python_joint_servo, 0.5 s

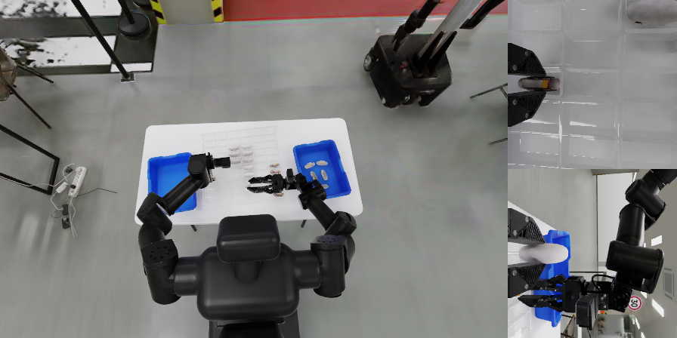R joints -26 -29 50 -59 -42 -34 69, 382 -16 164, -2 100 0, 100 2 -1, 22. L joints -46 29 -63 -78 -32 47 -78, 478 194 33, 0 0 -100, -100 -7 0, 19. Camera 6 -22 1328, 37 -2 -93, -5 -100 0
right.servo_j([-0.456, -0.513, 0.878, -1.029, -0.729, -0.586, 1.205])
right.gripper.move(0.022)
left.servo_j([-0.802, 0.499, -1.099, -1.367, -0.557, 0.824, -1.357])
left.gripper.move(0.019)

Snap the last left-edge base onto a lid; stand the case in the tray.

right.gripper.move(0.000)
left.servo_j([-0.804, 0.504, -1.096, -1.376, -0.560, 0.826, -1.366])
left.gripper.move(0.000)
